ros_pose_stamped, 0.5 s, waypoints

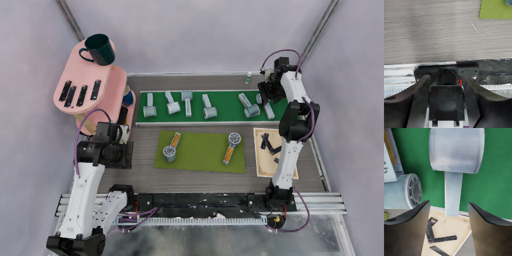R 473 -356 98, 28 4 -96, 25 -97 3, 54. L 116 298 185, 34 -2 -94, -5 -100 0, 46. Camera -166 16 966, 49 2 -87, 0 -100 -2
right_pose: {position: {x: 0.4725, y: -0.3558, z: 0.0981}, orientation: {x: -0.982, y: -0.125, z: -0.141, w: 0.004}}
right_gripper: {position: 0.0542}
left_pose: {position: {x: 0.1159, y: 0.2975, z: 0.1852}, orientation: {x: 0.985, y: -0.023, z: 0.171, w: 0.005}}
left_gripper: {position: 0.0459}

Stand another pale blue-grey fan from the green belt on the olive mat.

right_pose: {position: {x: 0.4811, y: -0.3578, z: 0.1101}, orientation: {x: -0.978, y: -0.124, z: -0.166, w: -0.003}}
right_gripper: {position: 0.0547}
left_pose: {position: {x: 0.1156, y: 0.2974, z: 0.1851}, orientation: {x: 0.985, y: -0.024, z: 0.172, w: 0.005}}
left_gripper: {position: 0.0458}
